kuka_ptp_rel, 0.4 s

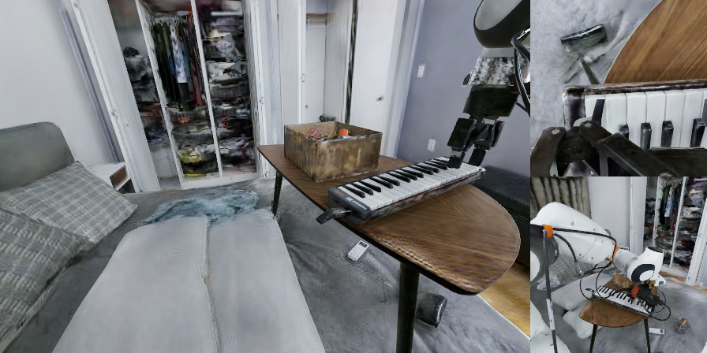R joints -2 -10 -17 -137 5 124 -28, 440 -125 52, -2 14 -99, -13 98 14, 87. Camera 129 445 258, 87 -27 -41, -31 -95 -4

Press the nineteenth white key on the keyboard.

PTP_REL {A1 0.02, A2 0.35, A3 -0.02, A4 -0.36, A5 0.20, A6 0.75, A7 -0.18}
GRIP(87.8)
